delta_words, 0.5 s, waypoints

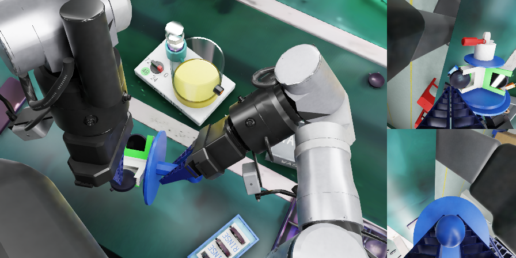R -46 622 120, -73 55 -40, -16 -71 -69, 22. L -116 540 101, -3 94 -35, 18 35 92, 4. Camera 869, 0 95 32, 100 0 0

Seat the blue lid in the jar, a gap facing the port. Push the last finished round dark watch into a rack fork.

R right 1 down 1 away 1 tipaway 0 close 22 L down 23 near 4 cw 1 close 2
